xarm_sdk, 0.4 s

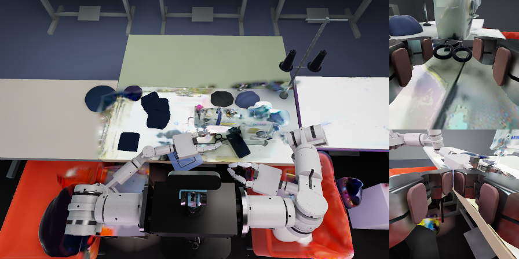R 289 -187 102, 36 92 -17, 93 -36 0, 17. L 505 -134 39, 31 -94 -13, -95 -31 0, 73. Camera -129 -10 1393, 46 2 -89, 2 -100 -1
right.set_servo_cartesian([288.8, -187.0, 102.4, -179.8, -80.3, 68.5])
right.set_gripper_position(143)
left.set_servo_cartesian([505.4, -133.7, 38.6, -178.9, -82.5, -73.0])
left.set_gripper_position(608)

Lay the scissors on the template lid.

right.set_servo_cartesian([288.7, -187.0, 102.4, -179.5, -80.3, 68.3])
left.set_servo_cartesian([496.1, -109.4, 38.7, -181.7, -82.6, -70.2])
left.set_gripper_position(604)
